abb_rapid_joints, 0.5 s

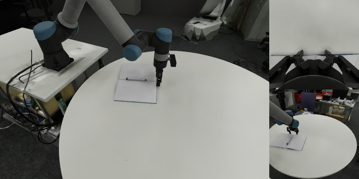R joints -178 -50 99 -139 -91 -17, 625 155 9, 0 -2 -100, 34 -94 2, 84. Camera 796 -550 594, -31 67 -68, 91 42 0
MoveAbsJ [-177.7,-50.0,98.9,-138.8,-91.3,-17.5], vmax, fine, tool0;
g_MoveTo 84.4;

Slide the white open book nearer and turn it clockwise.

MoveAbsJ [-181.5,-58.5,115.2,-146.7,-91.1,-13.1], vmax, fine, tool0;
g_MoveTo 84.5;
